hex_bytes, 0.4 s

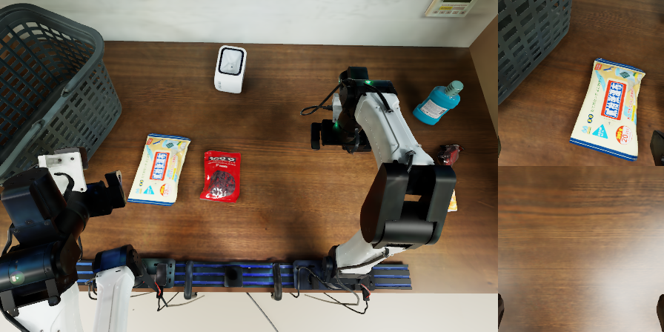R 235 731 341, 1 100 2, 100 -1 -4, 96. L -304 587 199, -13 67 73, 98 -1 18, 95. Camera 843, 1 93 37, 100 -1 0

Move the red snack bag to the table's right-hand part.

8005AE7CD7FD8197D5007800800800800800800000
